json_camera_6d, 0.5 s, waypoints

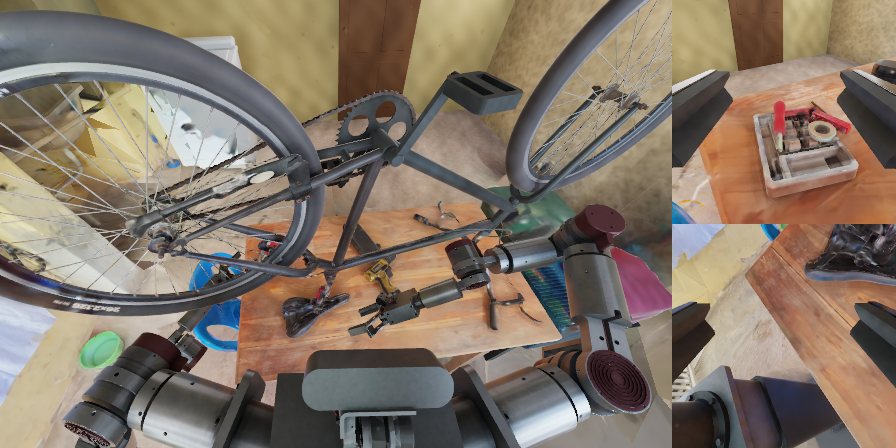R 54 288 770, -77 44 46, 38 -26 89, 81. L -340 129 1015, 40 -60 69, 92 31 -25, 66. Camera 1019, 1 -64 -77
{"right": {"position": [0.054, 0.288, 0.770], "rotation": [-0.513, -0.858, -0.034, 0.376, -0.261, 0.889], "gripper": 0.081}, "left": {"position": [-0.340, 0.129, 1.015], "rotation": [0.068, -0.735, -0.674, 0.916, 0.314, -0.249], "gripper": 0.066}}

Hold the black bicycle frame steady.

{"right": {"position": [0.033, 0.224, 0.753], "rotation": [-0.382, -0.893, -0.236, 0.213, -0.334, 0.918], "gripper": 0.082}, "left": {"position": [-0.340, 0.129, 1.015], "rotation": [0.068, -0.735, -0.674, 0.916, 0.314, -0.250], "gripper": 0.066}}
